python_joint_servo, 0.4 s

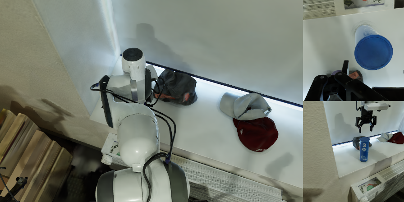R joints 9 9 -4 -114 0 124 30, 588 57 257, 0 0 -100, 42 91 0, 88. Camera 49 4 1311, 45 -1 -89, 0 -100 1
arm.servo_j([0.166, 0.158, -0.069, -1.988, 0.002, 2.167, 0.525])
arm.gripper.move(0.088)

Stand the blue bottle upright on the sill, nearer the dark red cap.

arm.servo_j([0.171, 0.222, -0.067, -2.030, 0.009, 2.271, 0.527])
